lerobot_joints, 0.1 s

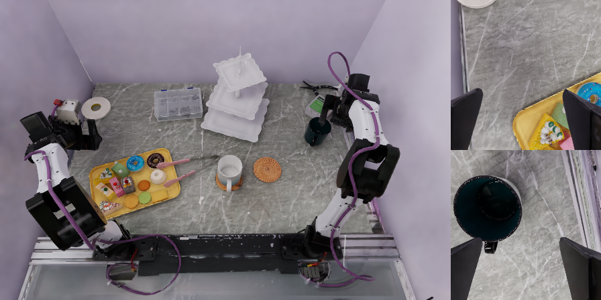R joints -16 104 89 -45 3 1, 410 -430 138, 47 -18 -87, -32 -95 3, 90. L joints 36 80 58 -23 33 28, 342 454 160, 80 -9 -59, -11 -99 1, 90. Camera -183 4 944, 52 -3 -86, -1 -100 2
{"right_j1.pos": -16.1, "right_j2.pos": 104.2, "right_j3.pos": 89.2, "right_j4.pos": -45.2, "right_j5.pos": 2.7, "right_j6.pos": 1.2, "right_grip.pos": 99, "left_j1.pos": 36.0, "left_j2.pos": 80.5, "left_j3.pos": 58.5, "left_j4.pos": -22.9, "left_j5.pos": 32.7, "left_j6.pos": 27.6, "left_grip.pos": 99}

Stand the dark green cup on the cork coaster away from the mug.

{"right_j1.pos": -16.5, "right_j2.pos": 103.9, "right_j3.pos": 88.0, "right_j4.pos": -40.5, "right_j5.pos": 1.2, "right_j6.pos": 0.9, "right_grip.pos": 100, "left_j1.pos": 36.0, "left_j2.pos": 80.5, "left_j3.pos": 58.5, "left_j4.pos": -22.9, "left_j5.pos": 32.7, "left_j6.pos": 27.6, "left_grip.pos": 99}
